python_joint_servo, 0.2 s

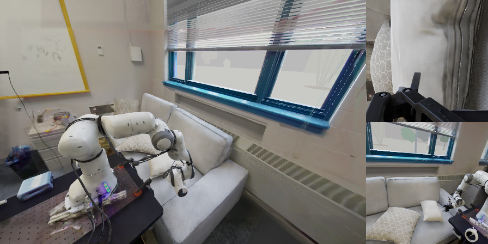R joints -23 85 2 -90 90 117 93, 507 24 76, 41 81 -41, -15 -39 -91, 87. Camera -13 -613 1000, 63 64 -44, 73 -69 4
arm.servo_j([-0.399, 1.481, 0.029, -1.570, 1.575, 2.039, 1.623])
arm.gripper.move(0.087)

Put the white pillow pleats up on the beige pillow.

arm.servo_j([-0.407, 1.510, 0.038, -1.533, 1.597, 2.044, 1.673])
